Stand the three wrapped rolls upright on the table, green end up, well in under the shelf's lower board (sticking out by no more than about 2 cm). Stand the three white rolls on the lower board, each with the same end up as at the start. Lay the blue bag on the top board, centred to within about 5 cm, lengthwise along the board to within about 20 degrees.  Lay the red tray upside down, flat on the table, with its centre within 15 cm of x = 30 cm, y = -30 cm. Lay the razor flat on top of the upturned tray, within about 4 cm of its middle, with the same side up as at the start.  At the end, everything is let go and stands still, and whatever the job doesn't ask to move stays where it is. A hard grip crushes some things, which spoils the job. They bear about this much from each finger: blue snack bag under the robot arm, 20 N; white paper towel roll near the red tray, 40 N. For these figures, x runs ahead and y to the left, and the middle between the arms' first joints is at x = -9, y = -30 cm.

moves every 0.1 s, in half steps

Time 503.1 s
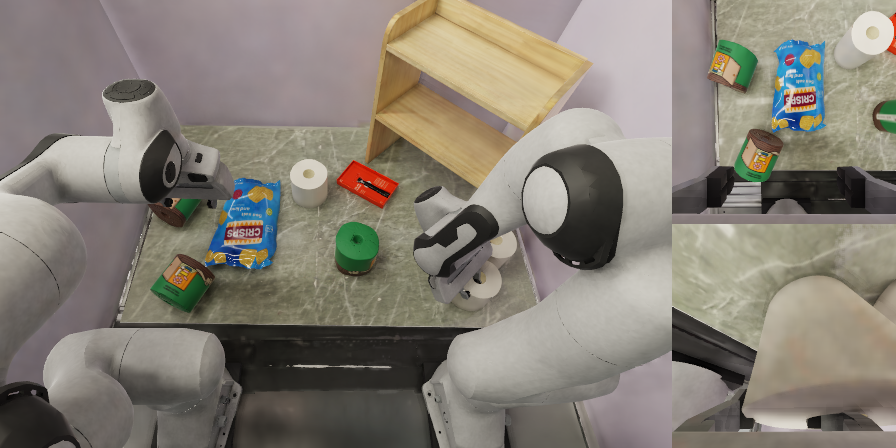C559 R593715330550571450571500570034e579572303 L428661356499600499600501498078e429574241

R499498498500500500492
R499498498500500500495
R499498498500500500492
R499498498500500500495
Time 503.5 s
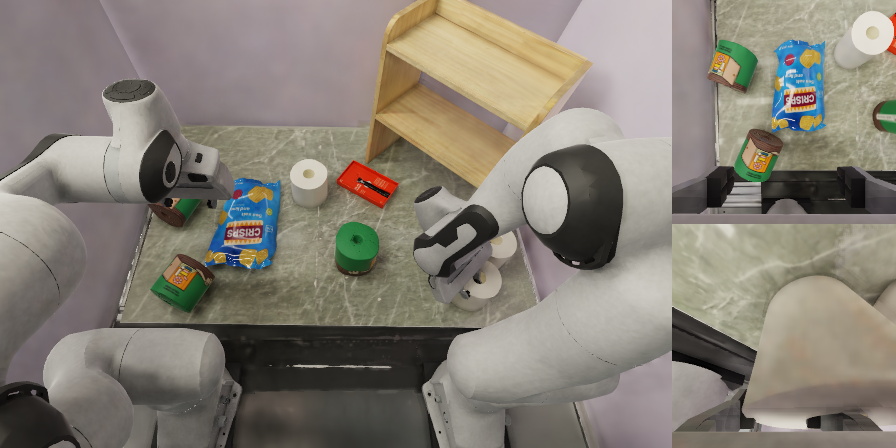C559 R593715330550571450571500570034e579572303 L428661356499600499600501498078e429574241

R499498498500500500495
R499484498500500500506
R499468498
R499454498
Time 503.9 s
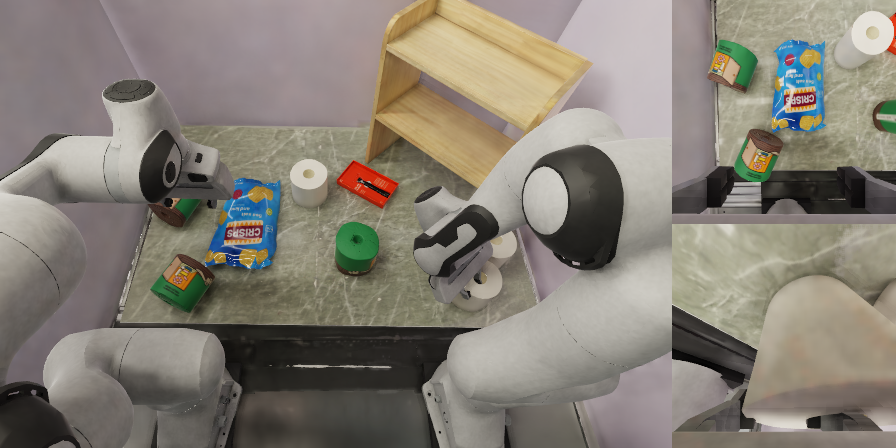C559 R593714330550570449571500570034e579571302 L428661356499600499600501498078e429574241

R497442499
R494448501
R491458501
R489470497
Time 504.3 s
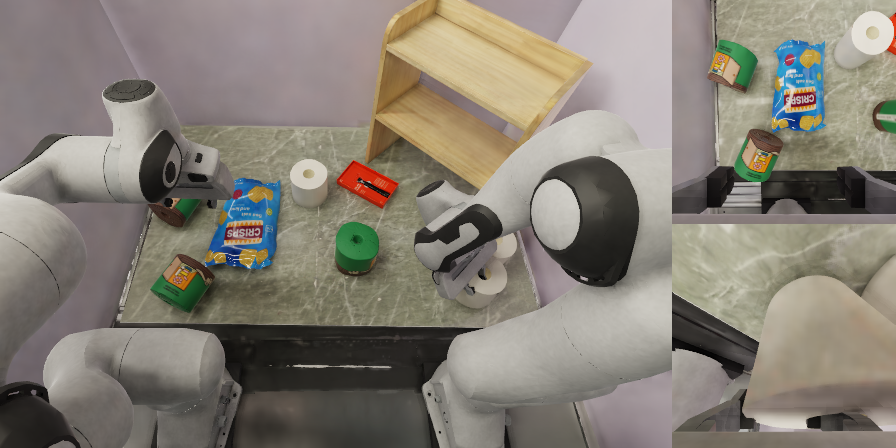C559 R594709331551570449571500570034e579570297 L428661356499600499600501498078e429574241

R489480493
R491486492
R493490495
R496494498
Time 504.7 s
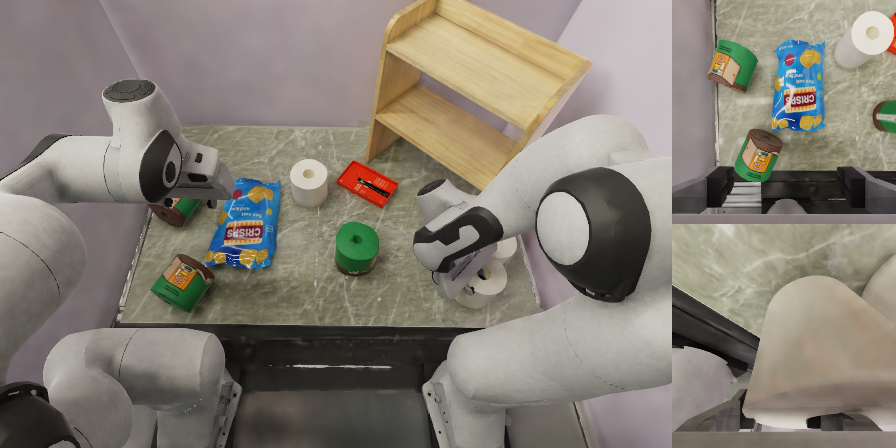C559 R593708330550571449571500570034e579569294 L428661356499600499600501498078e429574241

hold
hold
hold
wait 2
R471480514497488499500
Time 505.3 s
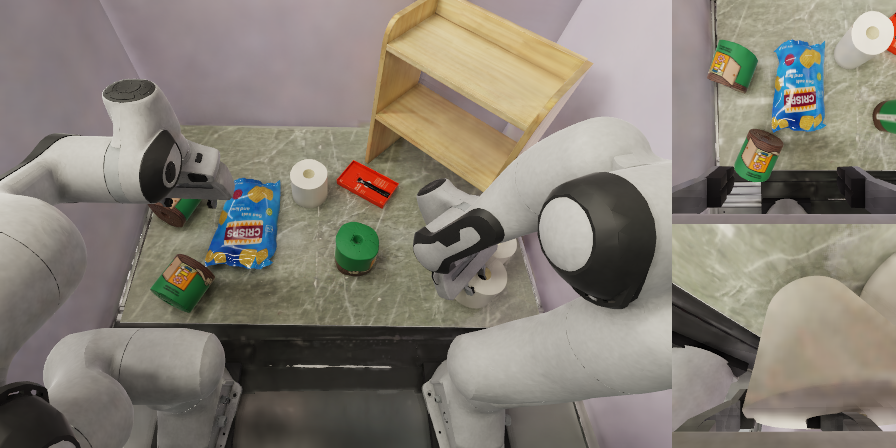C559 R592707329550571450571500571033e578569292 L428661356499600499600501498078e429574241

R442458527497476499500
R412430548499462498500
R397410566502450499500
R401400580504442500500
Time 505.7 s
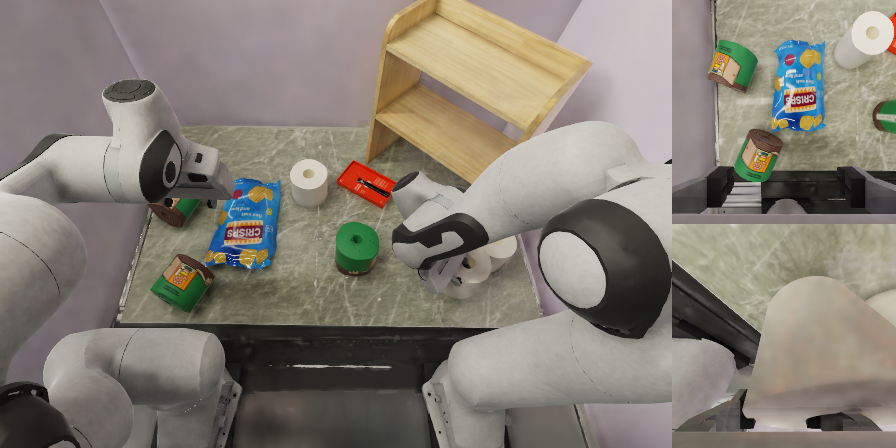C559 R581699335559570459556501583033e576568287 L428661356499600499600501498078e429574241

R411400586503436501500
R430406591503434501500
R448414597502430499500
R462418610502428496500
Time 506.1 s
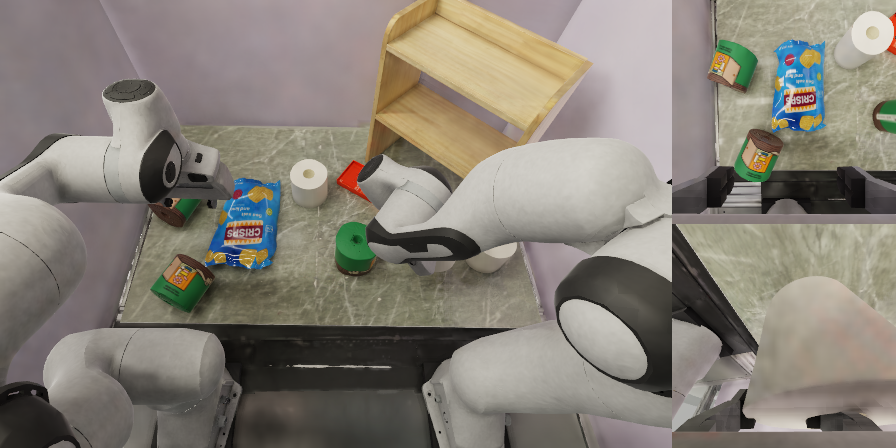C559 R568685347567572481525502597033e575567278 L428661356499600499600501498078e429574241

R468416616504426495500
R464412625504428495500
R458408631505430497500
R455408634505430497500
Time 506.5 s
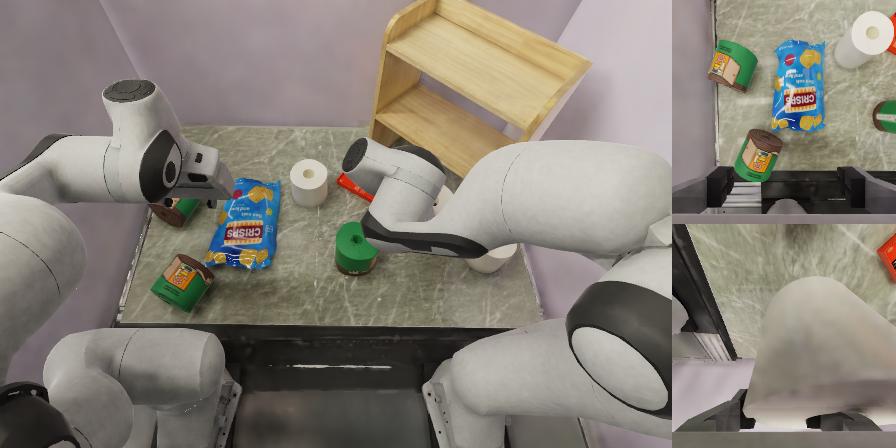C559 R562672362570572506490502599033e576567274 L428661356499600499600501498078e429574241

R456408636505430497500
R462416630505428497500
R471424625503428498500
R491436625503428498500
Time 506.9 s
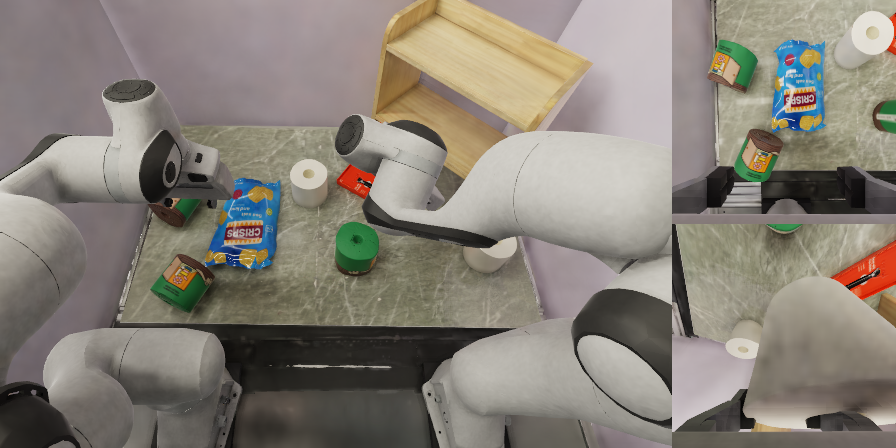C559 R555660379563572530455501590033e576567272 L428661356499600499600501498078e429574241

R510444626503430498500
R535462621503446498500
R553476615502460496500
R568492609504476495500
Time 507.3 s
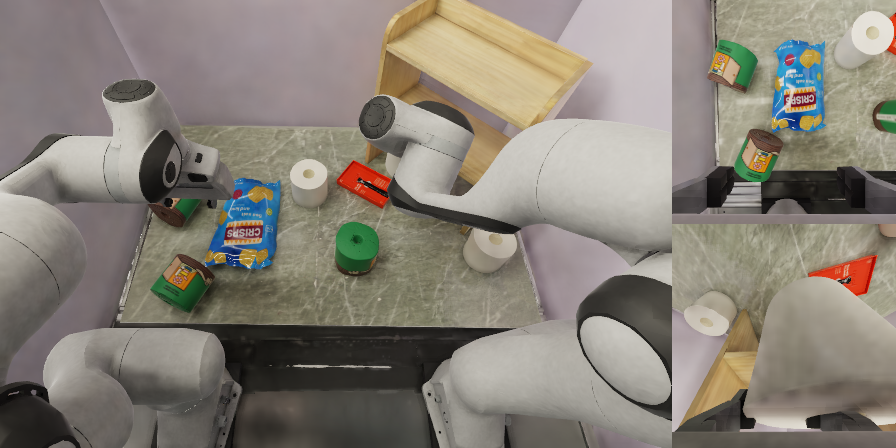C559 R559653394552572546434500575033e578567272 L428661356499600499600501498078e429574241

R573506606502484496500
R575520607502490496500
R576528608501494497500
R570534605
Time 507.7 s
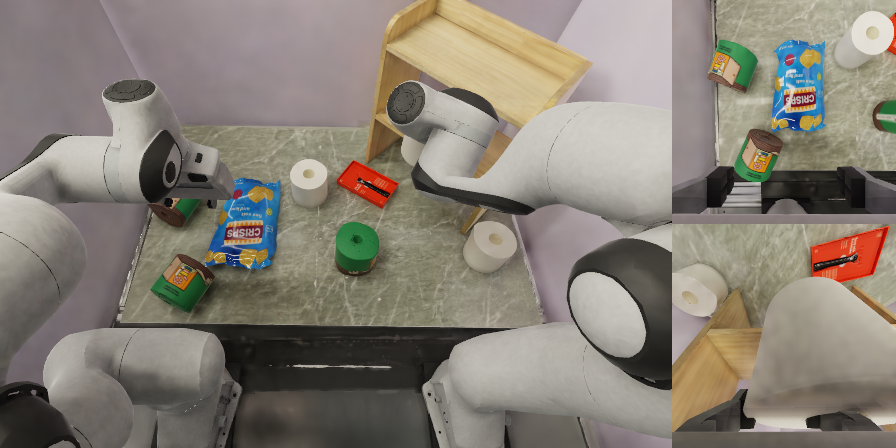C559 R570652404550571549431499572033e579567278 L428661356499600499600501498078e429574241

R564534599
R549534585
R538534570501496497500
R530534556501494497500
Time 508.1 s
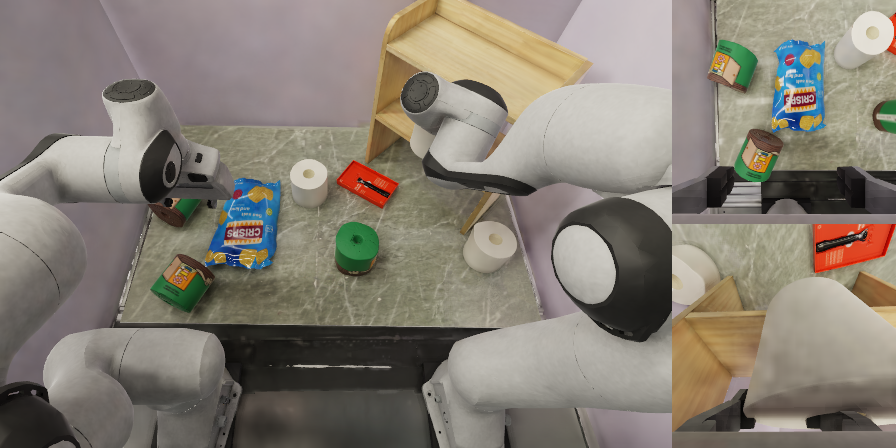C559 R576655412550572548431500573033e579567286 L428661356499600499600501498078e429574241

R527532551502494496500
R528532548502494496500
R530534547
R525530543
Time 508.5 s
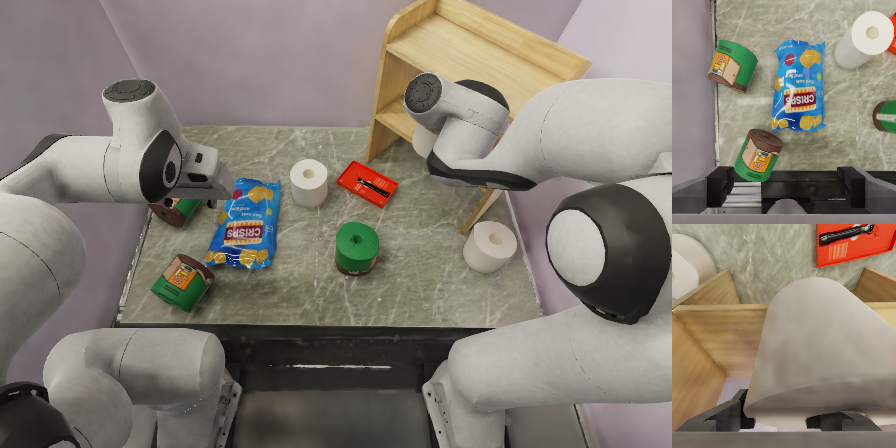C559 R578657415550572548430500572033e579568289 L428661356499600499600501498078e429574241

R519526537
R515522533
R514518531
R514518529
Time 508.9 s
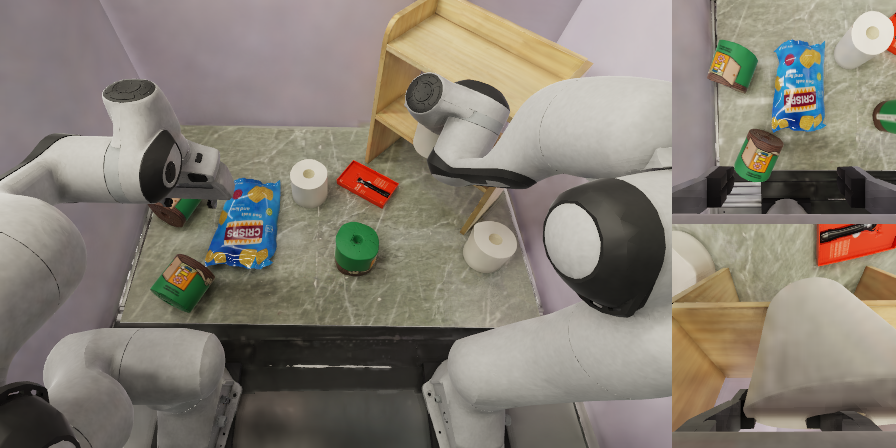C559 R579658416550572549430501571033e579568291 L428661356499600499600501498078e429574241

R514518529
R512518525
R508516518
R503508512
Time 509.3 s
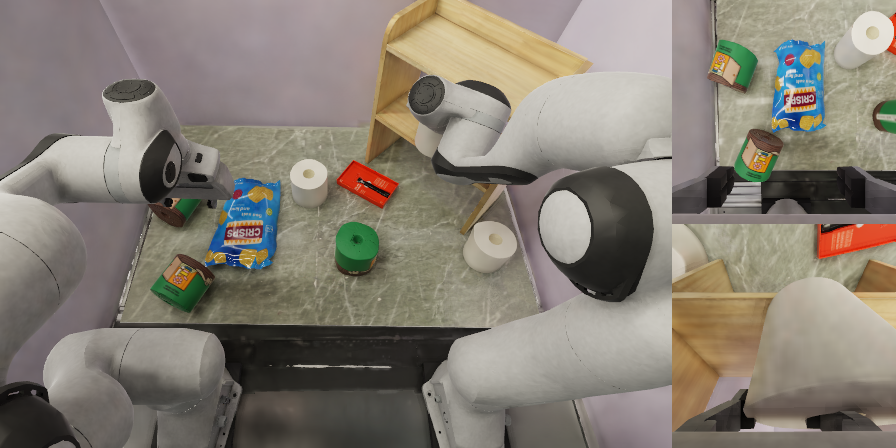C559 R581660419550571550429500571033e579569294 L428661356499600499600501498078e429574241

R499502503
R499504498
R499502494
R499500494
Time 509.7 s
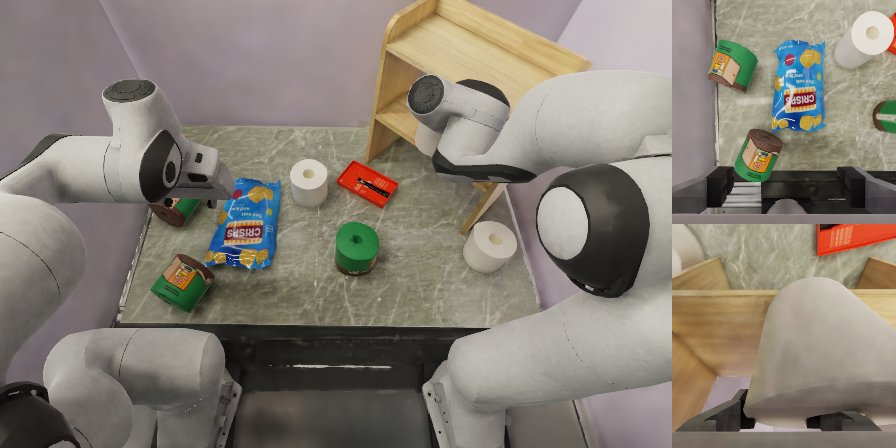C559 R581660420550570550429500571033e579569295 L428661356499600499600501498078e429574241

R499500494
R499500494
R499500494
R499500494
R499500494
R499500494
R499500494500500500528
R499500494500500500528
R499500494500500500519
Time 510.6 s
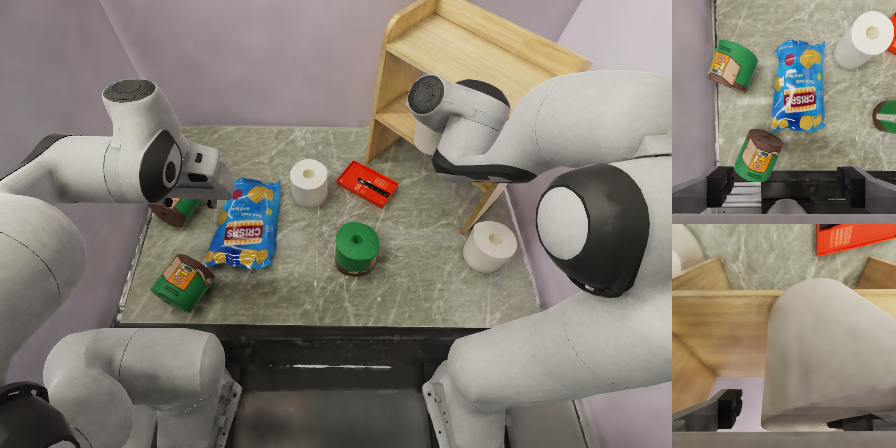C559 R581660420550571550429500571061e579569295 L428661356499600499600501498078e429574241

R499500494
R498498497
R498498497
R498496497
R495478496
R494460494
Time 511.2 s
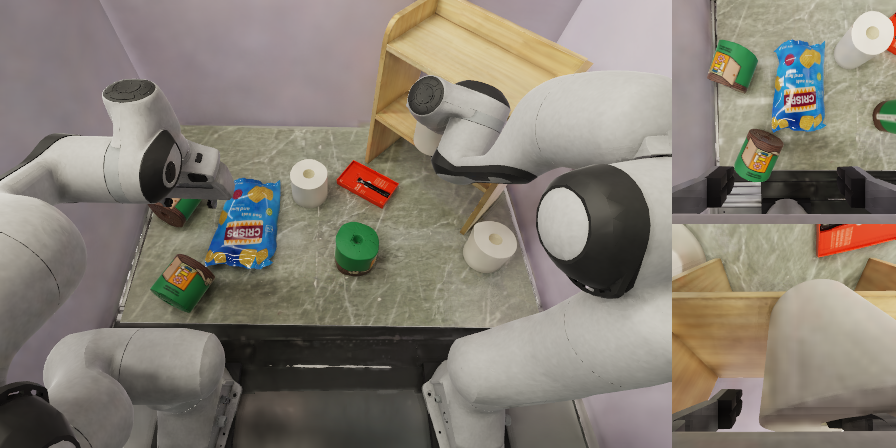C559 R581660419550570550429500571060e579569294 L428661356499600499600501498078e429574241

R489446488
R486438483
R484448477
R484464472493502500500
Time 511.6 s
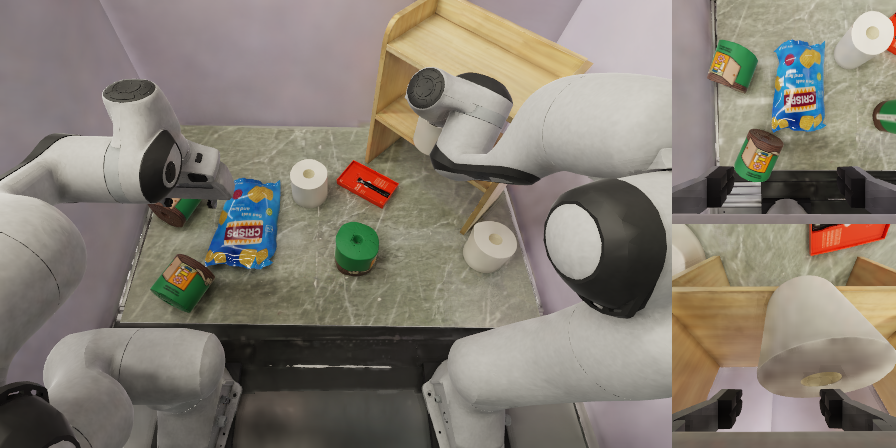C559 R578653419550569553429498570060e579568289 L428661356499600499600501498078e429574241

R466482453493502500500
R447492436492504498500
R423512434501504490500
R408526440512504484500
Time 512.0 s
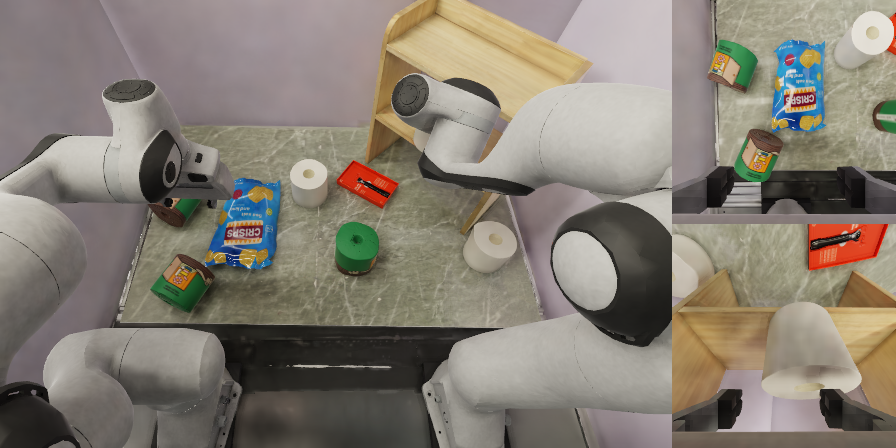C559 R569652412551567553428499570060e578567285 L428661356499600499600501498078e429574241

R415556461517504481500
R434580482519504480500
R465604507511504487500
R486622527502504492500
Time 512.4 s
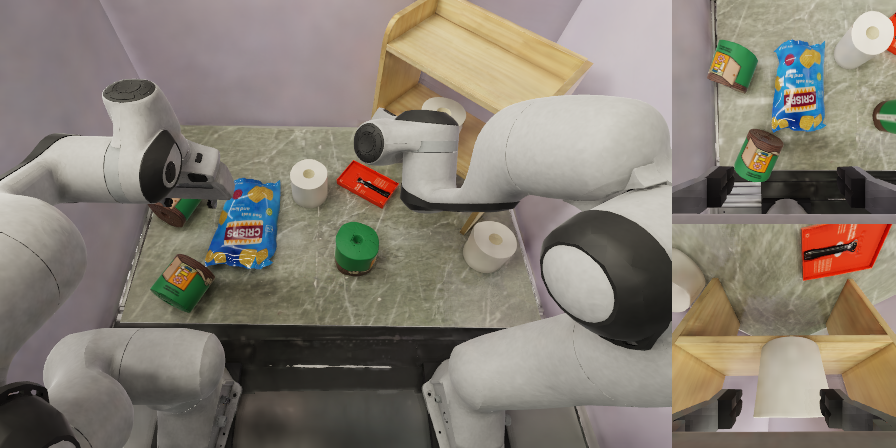C559 R559660406556558559428498570060e575568286 L428661356499600499600501498078e429574241

R509606548498504497500
R523582560496504498500
R537544571
R545520578
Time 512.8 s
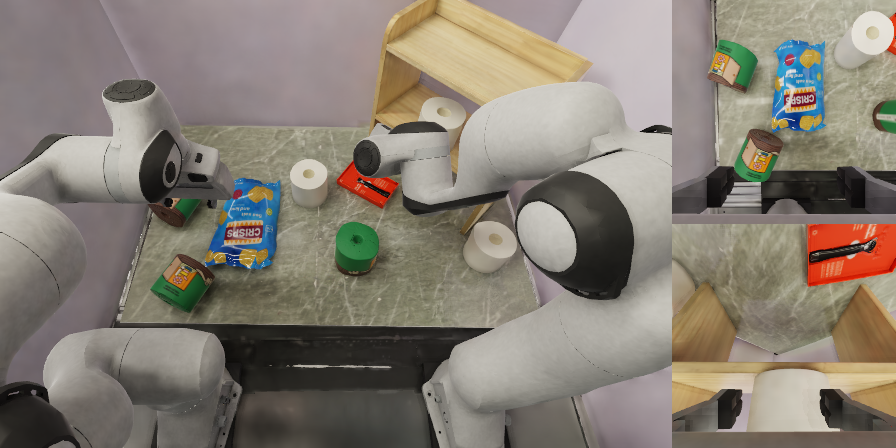C559 R561674409557557559428500570060e574570298 L428661356499600499600501498078e429574241

R547506577
R548504574
R547506572
R548508571
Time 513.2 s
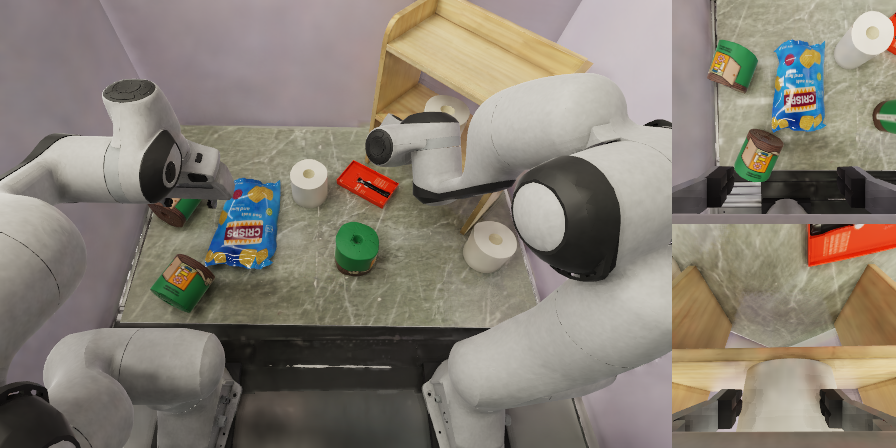C559 R568674417558557559429498571060e575572302 L428661356499600499600501498078e429574241

R549510573
R553510576
R553510576
R553512576
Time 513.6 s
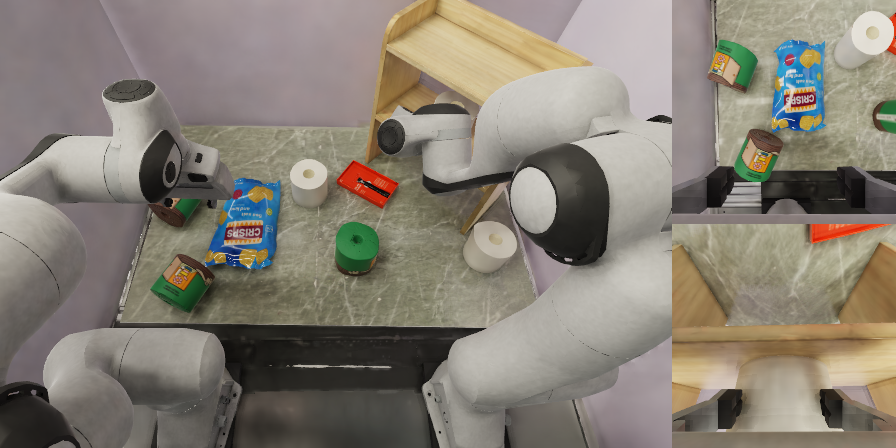C559 R575674423558557559430498571060e576573306 L428661356499600499600501498078e429574241

R553512576
R553512576
R541512562
R528512548
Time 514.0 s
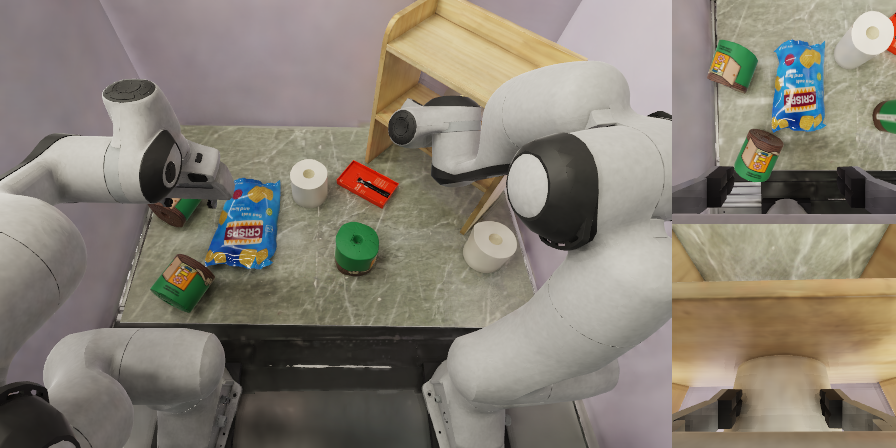C559 R580674429558557558430498571060e578575310 L428661356499600499600501498078e429574241

R517510537
R511510531
R510508525
R508508518
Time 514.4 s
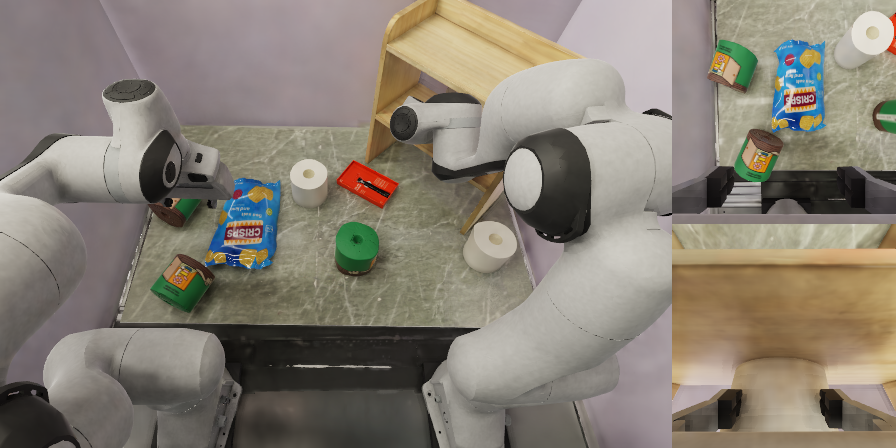C559 R582674433558557558429500571060e578576313 L428661356499600499600501498078e429574241

R506506510
R502502503
hold
R497496495
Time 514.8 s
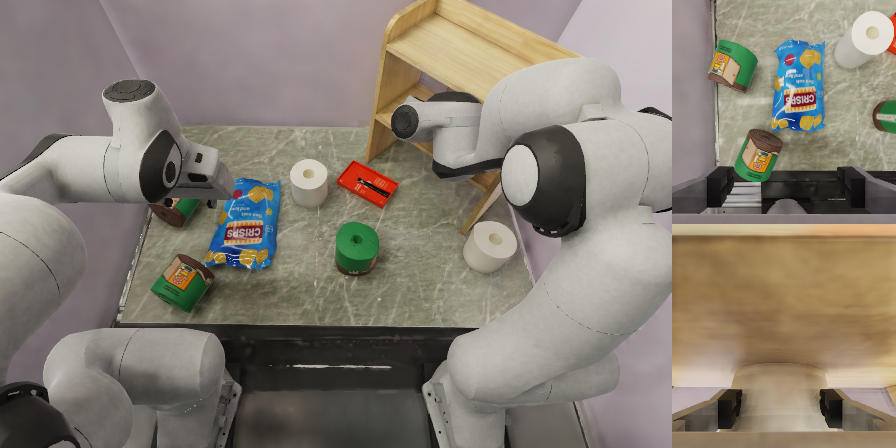C559 R582676434558557558429500571060e578577314 L428661356499600499600501498078e429574241

R497496495
R499496494
R499496494
R499496494
R499496494
R499496494
R499496494
R472490468
R447484440
R417478409
R402474386
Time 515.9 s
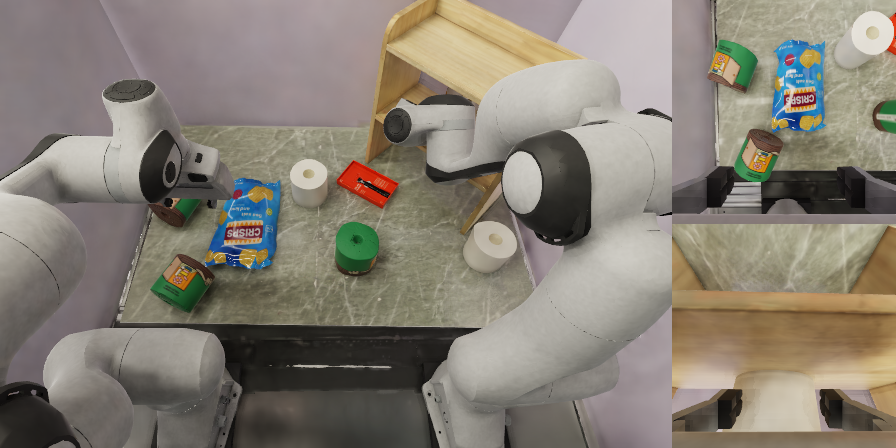C559 R577675431556558559428500569060e577576312 L428661356499600499600501498078e429574241

R389478384502506499500
R384486391500508500500
R378508425499508503500
R373528456496508505500
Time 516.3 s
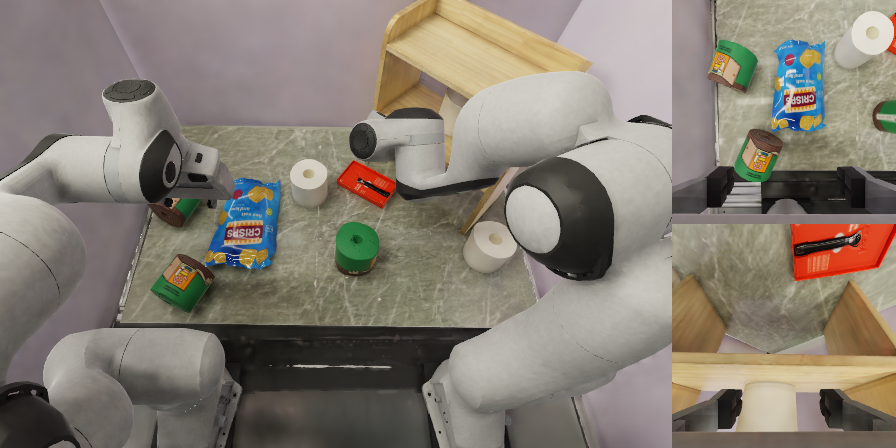C559 R555673416556559558427501569060e572572303 L428661356499600499600501498078e429574241

R371542480495508507500
R367554498495508507500
R361560511493508508500
R356566519492510507500
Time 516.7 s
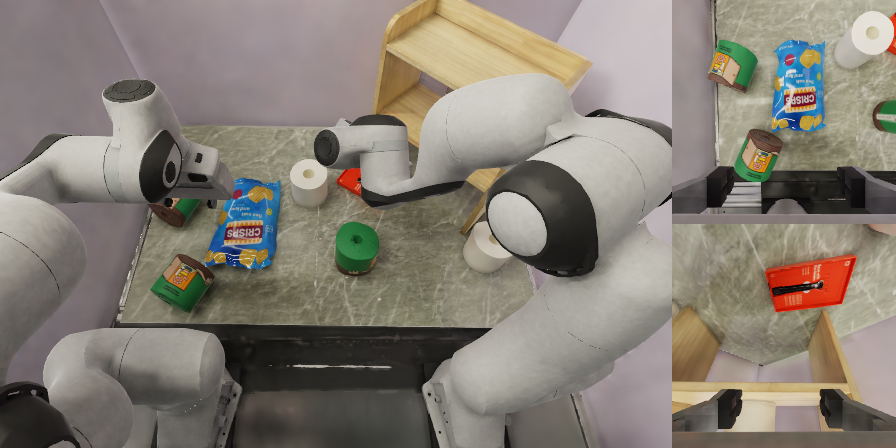C559 R536677412553563557427500568060e567575307 L428661356499600499600501498078e429574241

R353568521492510507500
R350568520492510507500
R349568518493510508500
R351566517492510509500
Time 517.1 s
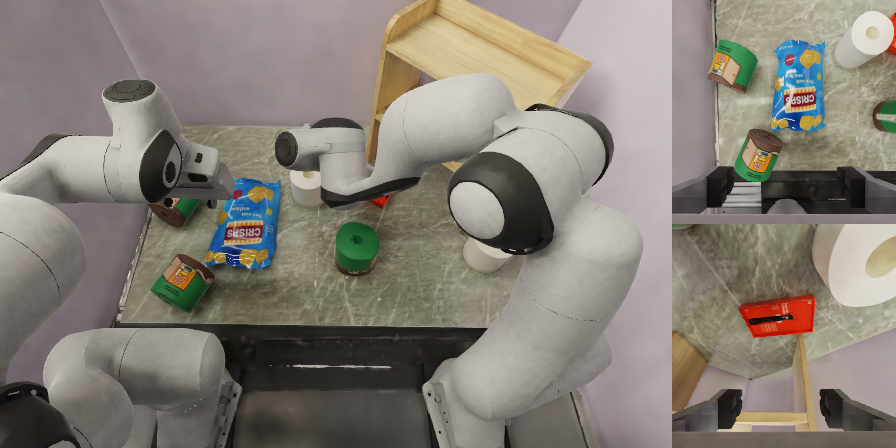C559 R514685414551567554427500568060e559582317 L428661356499600499600501498078e429574241

R361562516493510508500
R373558516492510507500
R413544513496510505500
R450532510497510502500
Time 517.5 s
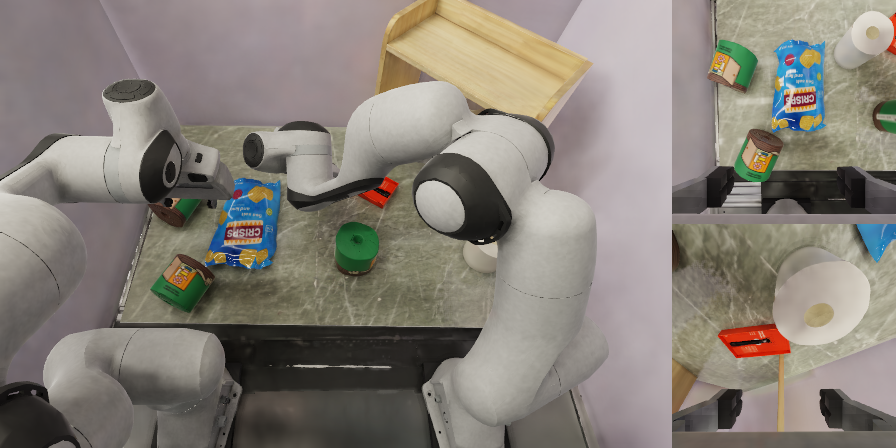C559 R497691415549570553427500568060e551590324 L428661356499600499600501498078e429574241

R479520508497510502500
R494512506498510501500
R497508502498508501500
R498508501497508499500
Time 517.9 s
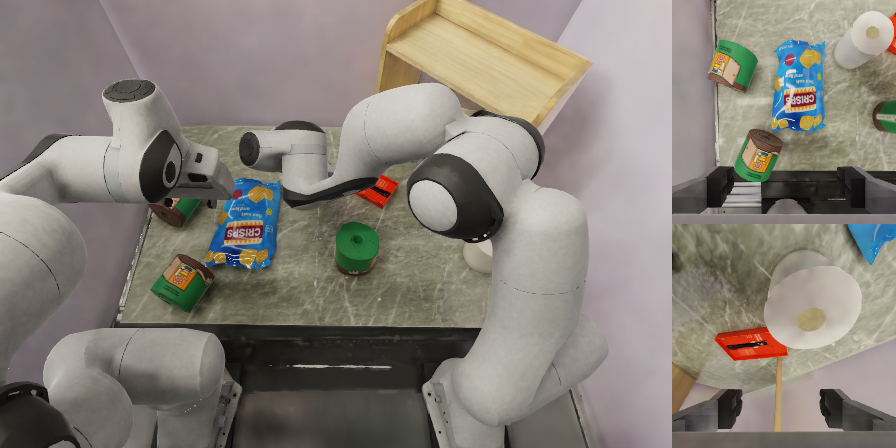C559 R496692416549570552428500569060e550592325 L428661356499600499600501498078e429574241

R497510499497506499500
R496510500
R496508500
R497504499
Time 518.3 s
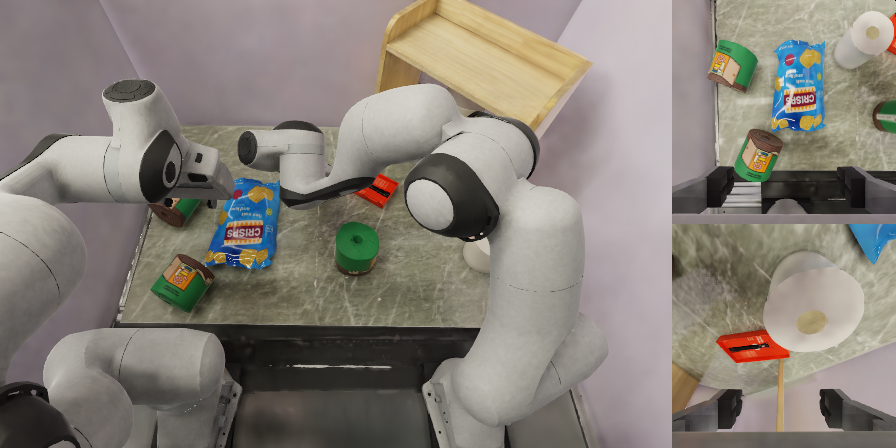C559 R495693416551571550429501571060e549594326 L428661356499600499600501498078e429574241

hold
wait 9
R499526494
R494556490
R492582486
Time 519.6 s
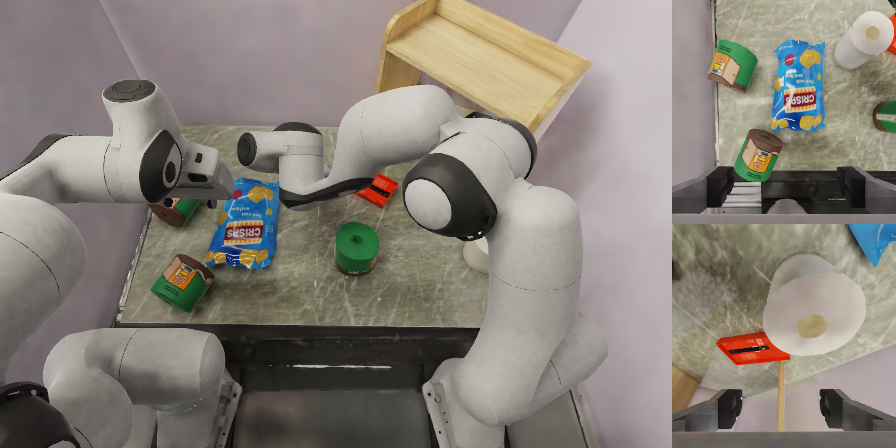C559 R495695415551571549430501571060e549595327 L428661356499600499600501498078e429574241

R488604484
R492588493
R494566506504496500500
R496538516507494500500
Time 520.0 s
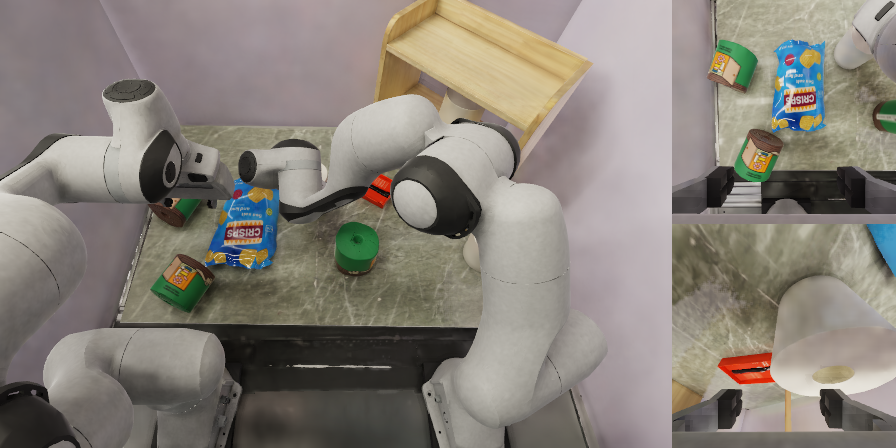C559 R495707411552572546432503573060e546599330 L428661356499600499600501498078e429574241

R494520522507494500500
R492512523507494500500
R491512521507492500500
R491516521507492500500
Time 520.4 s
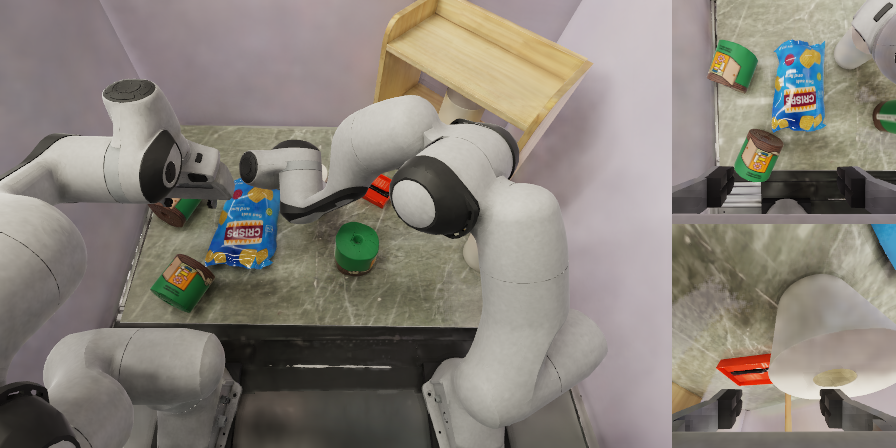C559 R495708411552572546432503573060e546600330 L428661356499600499600501498078e429574241

R493518520507492500500
R493524520507494500500
R495528519507494500500
R493532520507492500500
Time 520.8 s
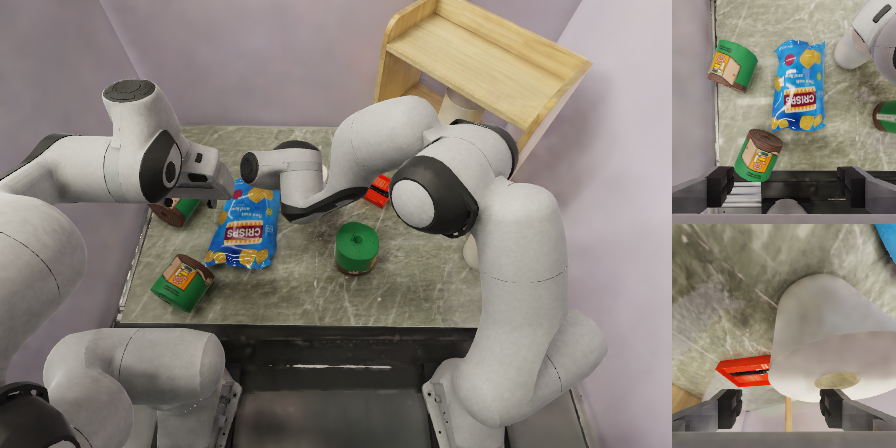C559 R495709411552572546432502573060e546600331 L428661356499600499600501498078e429574241

R494536522507492500500
R494536522507492500500
R495538524506492499500
R492530523506492499500
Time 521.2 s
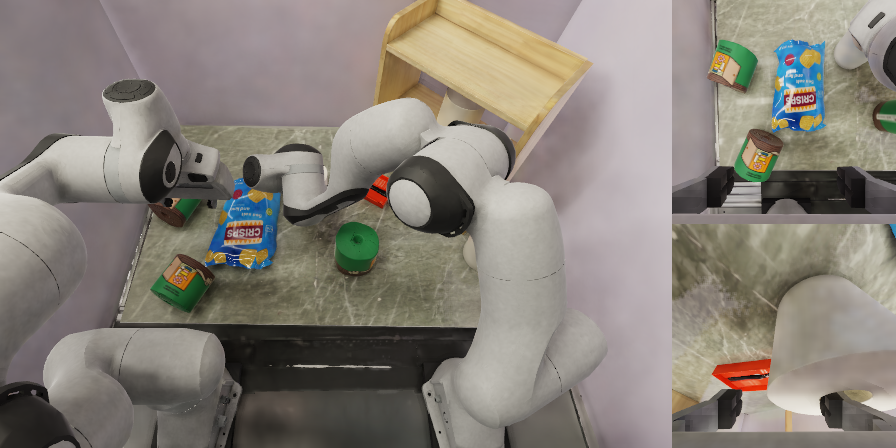C559 R496712412552572546432502573060e546601332 L428661356499600499600501498078e429574241

R491524521507494500500
R490518519507494500500
R492516518507494500500
R492514518507492500500
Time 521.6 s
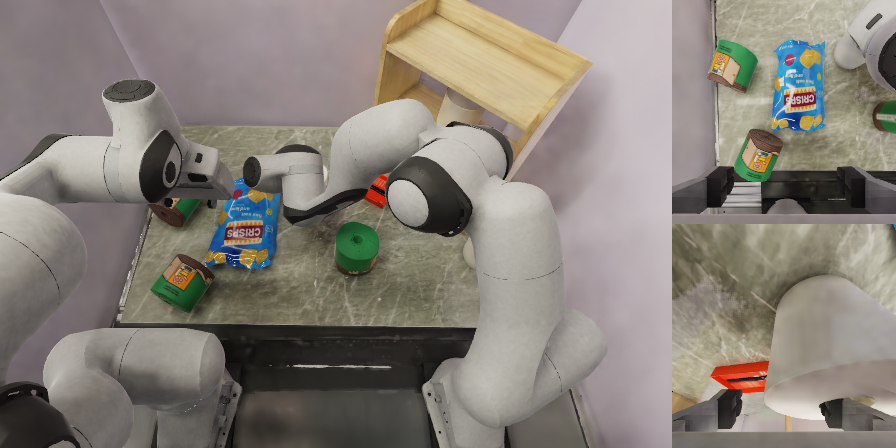C559 R496713412552572546432502573060e545602332 L428661356499600499600501498078e429574241

R492514518506492499500
R493514516506494499500
R494512510
R497506506
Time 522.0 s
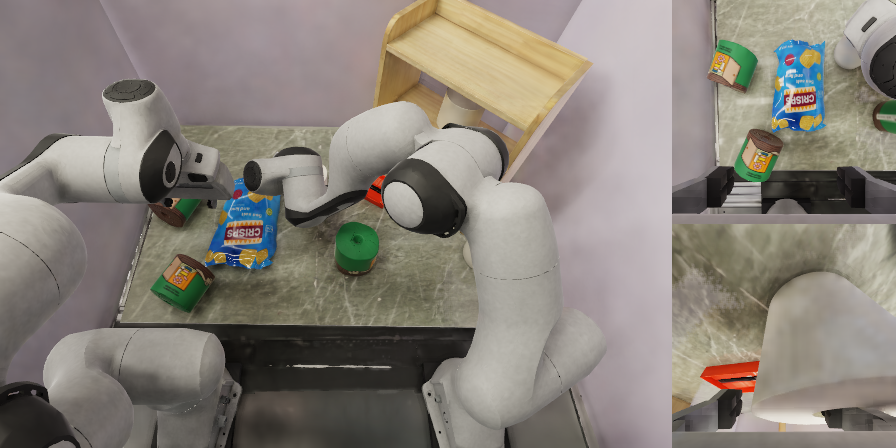C559 R495714414551570550430500571060e544604332 L428661356499600499600501498078e429574241

R498504504
hold
hold
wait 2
R502500499498500501495
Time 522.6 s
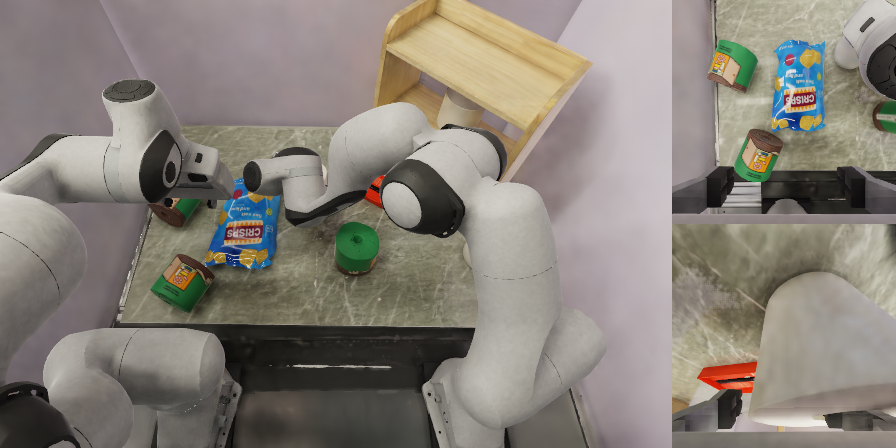C559 R495715414551570550430500571058e544604333 L428661356499600499600501498078e429574241

R502500499498500501495
R502500499498500501492
R503500498500500500492
R503498498500500500495
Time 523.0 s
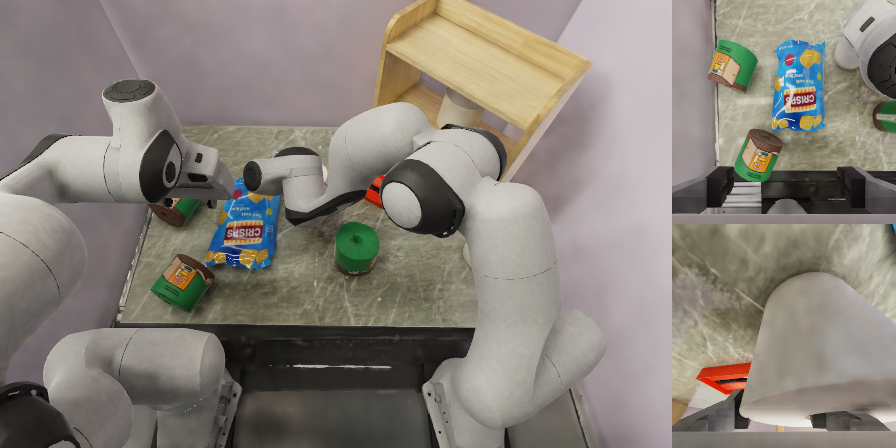C559 R494715415550570550430500571042e544604333 L428661356499600499600501498078e429574241

R503500498499500498492
R502498496499500498492
R502498496500500500492
R502498496499500498492
